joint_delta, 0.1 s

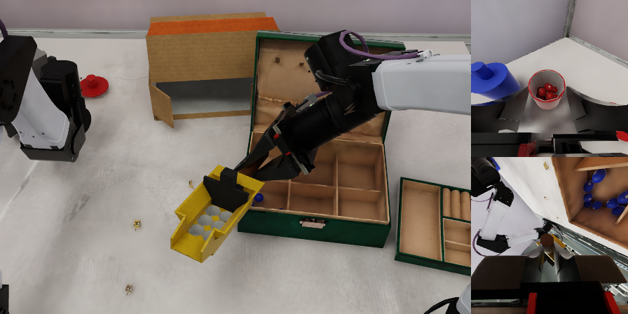R joints 27 96 61 -29 -46 64, 242 -20 133, -5 78 -62, -45 -57 -68, 18. L joints -6 132 59 62 -55 -9, 500 406 32, 62 77 -11, 78 -63 0, 81. Camera -246 -5 699, 67 0 -74, 1 -100 1

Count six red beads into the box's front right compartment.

R500500500500500500487 L503503500512504503501
